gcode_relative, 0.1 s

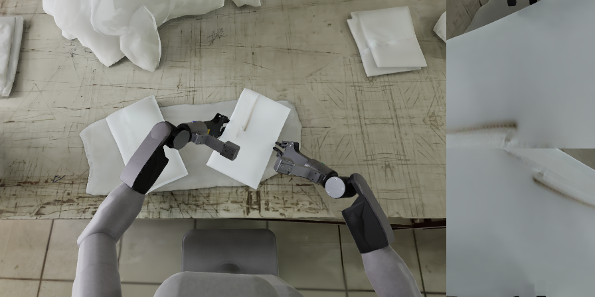R 466 -168 65, 65 55 -53, 76 -37 54, 12. L 544 7 74, 43 -55 -71, -68 32 -66, 21. Camera 157 -1 974, 32 2 -95, 0 -100 -2

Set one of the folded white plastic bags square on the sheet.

T1 G91 G1 X0.7 Y0.4 Z0.3 A-0.3 B-0.1 C0.7 S12.9
T2 G91 G1 X-0.4 Y0.5 Z-0.4 A0.3 B-0.1 C0.8 S20.7
